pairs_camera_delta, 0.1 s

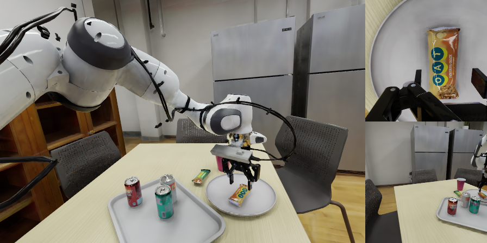R 222 243 682, 8 97 21, -74 -8 66, 68. Camera 474, -10 -97 -23

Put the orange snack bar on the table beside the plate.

position x=+4 y=+22 z=+6 rotation rx=+1.5 ry=+0.5 rz=-0.8 grip=-1
